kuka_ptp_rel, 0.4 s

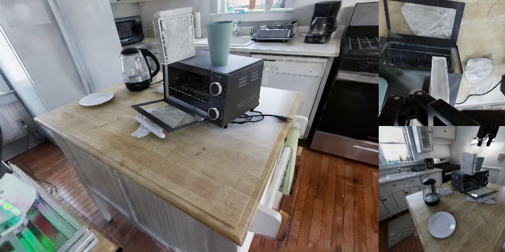R joints -5 -15 -1 -114 -1 109 5, 522 -58 419, 18 -2 -98, 17 99 1, 87. Camera 30 -583 391, 69 47 -55, 52 -85 -8

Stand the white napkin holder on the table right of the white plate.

PTP_REL {A1 -0.63, A2 6.95, A3 -0.76, A4 8.65, A5 -0.23, A6 0.72, A7 1.56}
